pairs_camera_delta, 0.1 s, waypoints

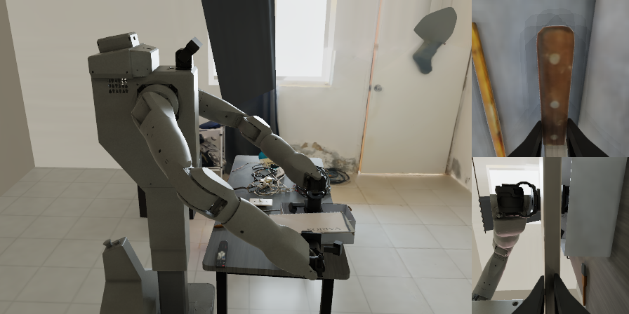R 264 275 1483, 14 -30 94, 0 95 30, 9. L 328 287 1795, 0 86 51, -4 -51 86, 21. Base. Camera 931, 0 -94 -34

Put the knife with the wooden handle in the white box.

R: position x=+0 y=+0 z=+0 rotation rx=-0.8 ry=-0.1 rz=-0.5 grip=-9 | L: position x=-3 y=+9 z=+6 rotation rx=+0.5 ry=+0.0 rz=+0.5 grip=-21 | base forward=+0 left=+0 turn_left=+0.0
